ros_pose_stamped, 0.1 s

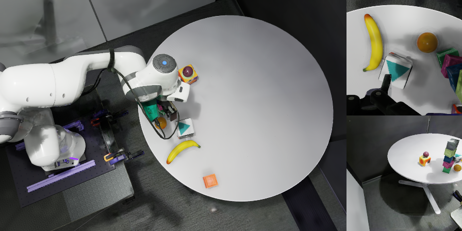R 446 -70 306, -8 -9 -99, -15 99 -7, 88. Camera 346 -398 1423, 11 25 -96, 92 -39 0
pose: {position: {x: 0.4464, y: -0.0697, z: 0.3064}, orientation: {x: 0.075, y: -0.995, z: 0.040, w: 0.044}}
gripper: {position: 0.0882}

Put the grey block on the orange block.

pose: {position: {x: 0.4641, y: -0.0283, z: 0.3203}, orientation: {x: 0.137, y: -0.990, z: 0.016, w: 0.018}}
